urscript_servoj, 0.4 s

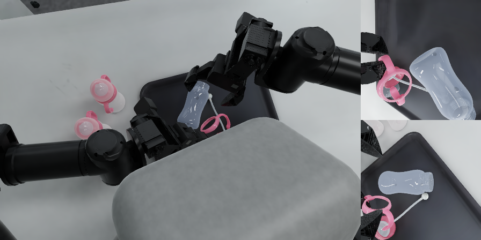R joints -54 -53 68 -124 -169 -3 -77, 318 -73 130, -13 32 -94, -49 -84 -22, 92. L joints 124 133 81 -136 161 -25 46, 198 -54 60, -9 -55 -83, 51 -74 44, 10. Camera 148 25 826, 17 -3 -98, -17 -99 0
servoj([-0.9445, -0.9301, 1.1863, -2.1600, -2.9455, -0.0472, -1.3505]) # right
rq_move(0) # right
servoj([2.1572, 2.3276, 1.4151, -2.3708, 2.8071, -0.4377, 0.8044]) # left
rq_move(227) # left

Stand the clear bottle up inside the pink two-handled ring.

servoj([2.1524, 2.3226, 1.4247, -2.3874, 2.8118, -0.4447, 0.8102]) # left
rq_move(255) # left
